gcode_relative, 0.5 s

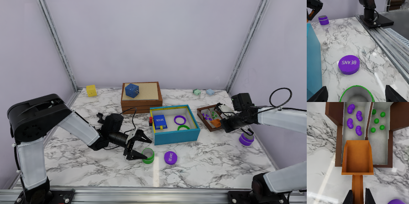R 319 -372 81, 51 3 -86, 34 -93 16, 13. L 181 21 80, -22 -94 -27, -97 24 -5, 77. Camera -180 1 658, 76 -1 -64, 0 -100 1

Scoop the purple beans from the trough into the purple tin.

T1 G91 G1 X-0.7 Y0.5 Z-2.6 A0.1 B0.2 C0.1 S0.0
T2 G91 G1 X0.0 Y0.0 Z0.0 A0.0 B0.0 C0.0 S77.3
